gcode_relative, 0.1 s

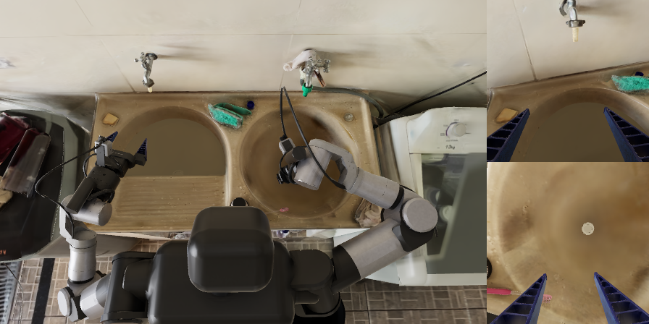R 331 -221 110, 23 9 -97, 40 -91 1, 65. L 440 322 188, 93 -25 -28, -26 -97 2, 103. Camera 57 -43 1128, 30 -1 -95, -1 -100 1

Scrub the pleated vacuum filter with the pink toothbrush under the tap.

T1 G91 G1 X-6.0 Y10.4 Z-0.3 A0.0 B0.2 C1.6 S69.9
